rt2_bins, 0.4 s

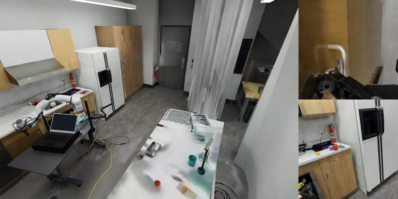R 577 543 74, 39 -20 -90, -87 24 -43, 88. Camera -1600 1720 1543, 19 -86 -48, -98 -21 0

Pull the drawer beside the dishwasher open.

0 131 127 121 128 127 127 1
